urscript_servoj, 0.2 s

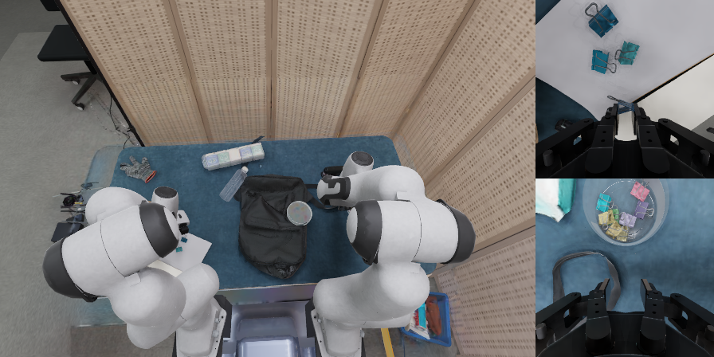R joints -7 1 -1 -153 0 154 35, 415 -304 95, 0 -1 -100, -100 -5 0, 37. L joints 40 -4 -13 -167 41 145 3, 225 422 59, -33 28 -90, -84 -53 14, 16. Camera -96 2 1160, 51 0 -86, 0 -100 0
servoj([-0.1136, 0.0116, -0.0132, -2.6702, -0.0068, 2.6825, 0.6138]) # right
rq_move(143) # right
servoj([0.7016, -0.0679, -0.2352, -2.9062, 0.7227, 2.5278, 0.0569]) # left
rq_move(208) # left

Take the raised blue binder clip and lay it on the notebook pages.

servoj([0.7134, -0.0230, -0.2300, -2.8906, 0.7775, 2.5434, 0.0122]) # left
rq_move(255) # left
